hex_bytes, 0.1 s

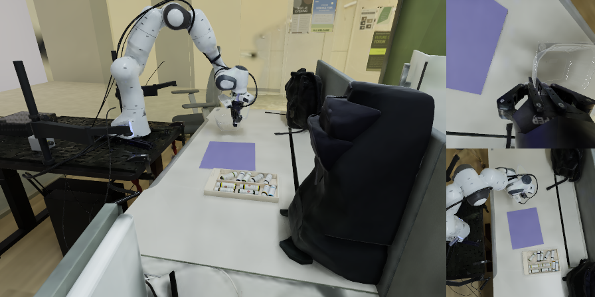R 71 498 1474, -8 98 19, -31 -21 93, 8. Camera 570, 0 41 91, 100 0 0

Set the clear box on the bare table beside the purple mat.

8017FC823800800800FFD
